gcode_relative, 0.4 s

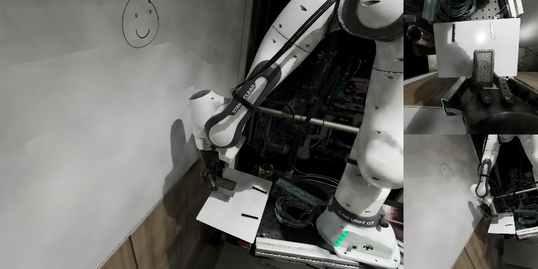R 419 37 113, -21 -1 -98, 1 100 -1, 51. Camera 192 615 717, 38 -75 -54, -89 -45 0

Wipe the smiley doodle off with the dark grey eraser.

G91 G1 X11.2 Y-0.4 Z94.7 A0.0 B-9.0 C-0.1 S11.1
